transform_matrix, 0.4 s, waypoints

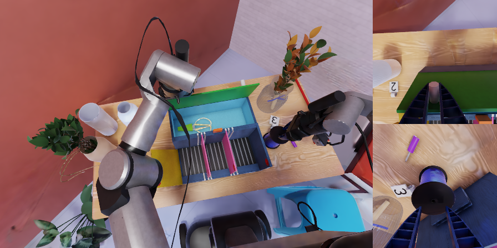R 377 -287 130, 12 12 -99, -69 73 0, 43. L 577 136 274, 33 -1 -95, -3 -100 0, 16. Camera 199 138 895, 37 -2 -93, -19 -98 -5
right matrix: -0.718 -0.685 0.124 0.377 -0.675 0.728 0.118 -0.287 -0.171 0.001 -0.985 0.130; gripper: 0.043
left matrix: 0.945 -0.026 0.327 0.577 -0.026 -1.000 -0.005 0.136 0.327 -0.004 -0.945 0.274; gripper: 0.016

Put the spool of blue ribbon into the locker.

right matrix: -0.719 -0.684 0.123 0.377 -0.674 0.729 0.118 -0.287 -0.170 0.001 -0.985 0.130; gripper: 0.098
left matrix: 0.944 -0.026 0.329 0.577 -0.026 -1.000 -0.005 0.136 0.329 -0.004 -0.944 0.275; gripper: 0.009
